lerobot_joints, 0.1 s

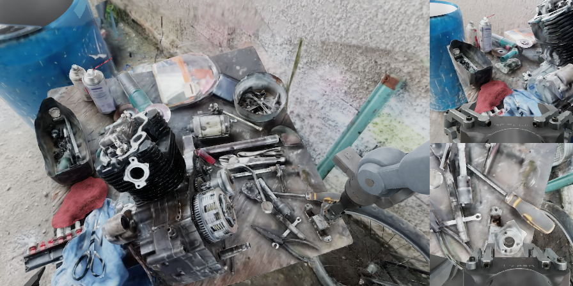R joints -94 -59 26 127 137 -23 9, 294 -294 69, 0 1 -100, 33 -95 -1, 45. L joints 131 -51 -110 -121 -52 34 52, 297 447 235, 74 -33 -59, -40 -92 2, 103. Camera 124 76 901, 48 -10 -87, -20 -98 0
{"right_j1.pos": -93.9, "right_j2.pos": -58.7, "right_j3.pos": 25.8, "right_j4.pos": 127.3, "right_j5.pos": 136.9, "right_j6.pos": -23.1, "right_j7.pos": 8.5, "right_grip.pos": 43, "left_j1.pos": 131.4, "left_j2.pos": -50.5, "left_j3.pos": -110.2, "left_j4.pos": -121.5, "left_j5.pos": -52.3, "left_j6.pos": 34.1, "left_j7.pos": 52.3, "left_grip.pos": 100}

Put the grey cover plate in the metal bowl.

{"right_j1.pos": -89.8, "right_j2.pos": -60.5, "right_j3.pos": 24.5, "right_j4.pos": 128.3, "right_j5.pos": 137.5, "right_j6.pos": -24.9, "right_j7.pos": 6.5, "right_grip.pos": 28, "left_j1.pos": 131.4, "left_j2.pos": -50.5, "left_j3.pos": -110.2, "left_j4.pos": -121.5, "left_j5.pos": -52.3, "left_j6.pos": 34.1, "left_j7.pos": 52.3, "left_grip.pos": 100}
